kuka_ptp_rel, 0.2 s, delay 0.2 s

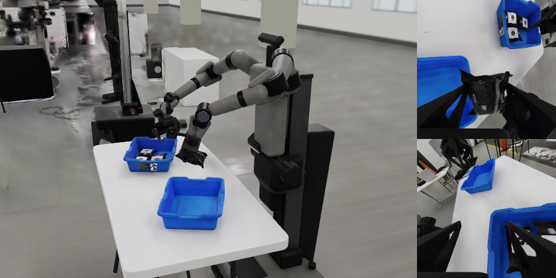R joints -33 66 -45 -95 52 10 -64, 434 -176 162, 5 89 -45, 89 -25 -39, 89. L joints -70 51 -77 -92 95 45 -14, 431 114 185, 10 -56 -82, -48 -75 45, 73. Camera 912 1701 854, -32 -88 -34, -94 34 0

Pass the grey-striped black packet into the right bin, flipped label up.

R: PTP_REL {A1 1.11, A2 -0.13, A3 -0.20, A4 -1.11, A5 5.60, A6 1.51, A7 -2.29}
R: GRIP(90.0)
L: PTP_REL {A1 1.80, A2 1.96, A3 0.61, A4 -3.44, A5 1.40, A6 -5.90, A7 -3.53}
L: GRIP(67.1)
